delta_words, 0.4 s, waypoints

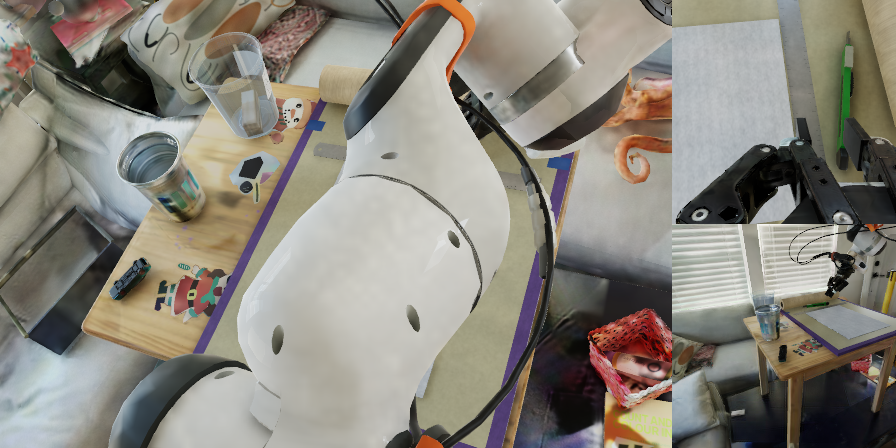R 2 642 534, -53 79 30, 47 -2 88, 31. Camera 724, -19 82 54, 97 22 0

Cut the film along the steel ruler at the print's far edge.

R right 4 down 7 away 28 cw 8 tipleft 2 close 1
